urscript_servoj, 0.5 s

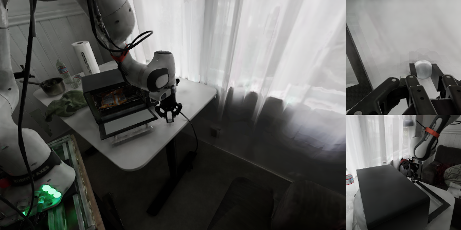R joints -11 27 13 -130 -16 157 135, 526 38 26, 0 1 -100, 88 -47 -1, 27. Camera 197 -503 565, 42 65 -63, 81 -59 -7
servoj([-0.1909, 0.4799, 0.2297, -2.2669, -0.2873, 2.7327, 2.3515])
rq_move(177)

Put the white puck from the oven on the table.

servoj([-0.1718, 0.5149, 0.2121, -2.2448, -0.3145, 2.7448, 2.3837])
rq_move(111)
